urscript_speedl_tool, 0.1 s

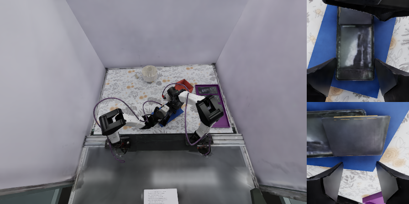R 136 924 433, -9 99 13, 66 -4 75, 65. L 23 928 375, 53 59 62, 76 0 -65, 76. Camera 952, -5 87 48, 100 6 0

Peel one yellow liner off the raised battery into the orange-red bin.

speedl(in_tool([0.000, 0.000, 0.000, 0.00, 0.00, 0.00]), a=5) # right
rq_move(80) # right
speedl(in_tool([0.000, 0.000, 0.000, 0.00, 0.00, 0.00]), a=5) # left
rq_move(97) # left
